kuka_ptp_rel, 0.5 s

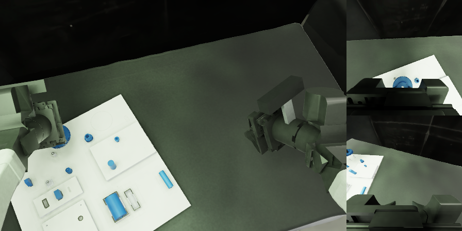R joints -13 73 49 -21 -25 -23, 331 -268 134, 72 27 -64, 35 -94 0, 48. L joints -6 112 87 -29 0 0, 472 202 96, 59 -5 -81, -10 -100 -1, 30. Camera 140 -7 754, 41 -12 -90, -29 -96 0

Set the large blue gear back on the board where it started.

R: GRIP(47.5)
L: PTP_REL {A1 -6.69, A2 13.54, A3 19.78, A4 -9.93, A5 0.34, A6 0.07}
L: GRIP(0.0)
